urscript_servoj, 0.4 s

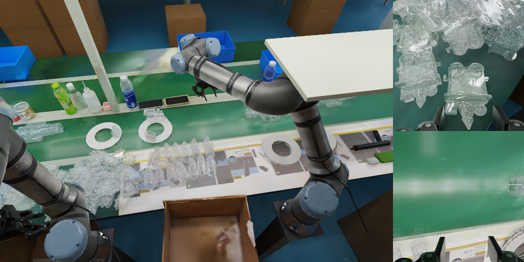R joints -52 -129 -53 -111 83 37, 610 -161 205, -24 -34 -91, 9 -94 33, 52. L joints 16 -91 -143 -75 73 160, 160 635 25, 44 -50 -74, -75 -66 0, 60. Camera -221 47 960, 63 -10 -77, -16 -99 0
servoj([-0.9039, -2.2597, -0.9218, -1.9453, 1.4541, 0.6411]) # right
rq_move(103) # right
servoj([0.2795, -1.5828, -2.4948, -1.3132, 1.2818, 2.7975]) # left
rq_move(81) # left

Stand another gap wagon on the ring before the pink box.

servoj([0.2712, -1.5919, -2.5052, -1.2936, 1.2764, 2.7922]) # left
